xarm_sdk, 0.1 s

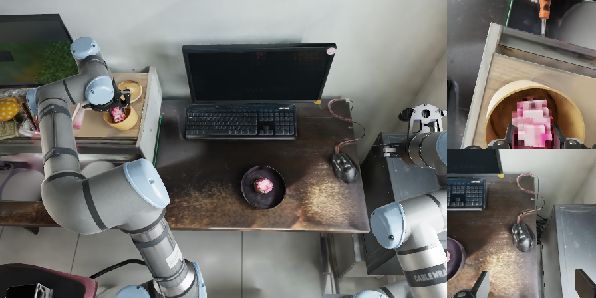R 373 -379 431, 49 1 -87, 1 -100 0, 88. L 634 461 243, 0 0 -100, -26 97 0, 42. Camera -115 5 1292, 49 6 -87, 3 -100 -5
right.set_servo_cartesian([373.2, -378.9, 430.8, 180.0, -29.2, 0.7])
right.set_gripper_position(850)
left.set_servo_cartesian([634.3, 460.5, 243.2, 180.0, 0.2, -165.0])
left.set_gripper_position(403)

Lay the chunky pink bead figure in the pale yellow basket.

left.set_servo_cartesian([634.4, 460.3, 224.1, 180.0, 0.0, -165.0])
left.set_gripper_position(16)
